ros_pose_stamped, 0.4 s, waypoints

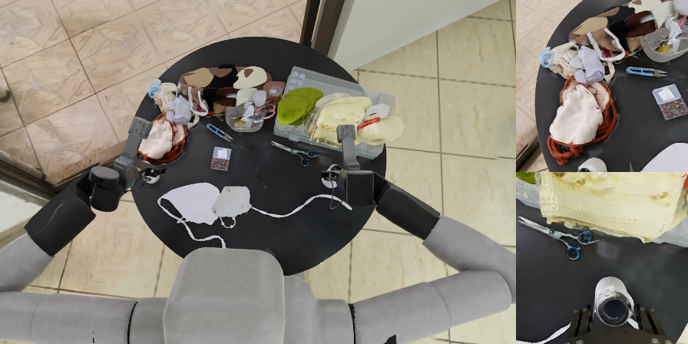R 394 -255 115, 40 1 -92, 1 -100 0, 44. L 410 285 144, 52 -12 -85, -36 -93 -9, 65. Camera 69 -21 1147, 30 -1 -95, 1 -100 1
right_pose: {position: {x: 0.3941, y: -0.2555, z: 0.1146}, orientation: {x: -0.979, y: -0.007, z: -0.203, w: 0.003}}
right_gripper: {position: 0.0439}
left_pose: {position: {x: 0.4100, y: 0.2847, z: 0.1440}, orientation: {x: 0.943, y: -0.188, z: 0.275, w: 0.007}}
left_gripper: {position: 0.0654}

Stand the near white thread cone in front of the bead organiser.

right_pose: {position: {x: 0.4114, y: -0.3124, z: 0.1085}, orientation: {x: -0.978, y: 0.036, z: -0.207, w: -0.009}}
right_gripper: {position: 0.0279}
left_pose: {position: {x: 0.4354, y: 0.2631, z: 0.1463}, orientation: {x: 0.919, y: -0.294, z: 0.260, w: 0.012}}
left_gripper: {position: 0.0655}
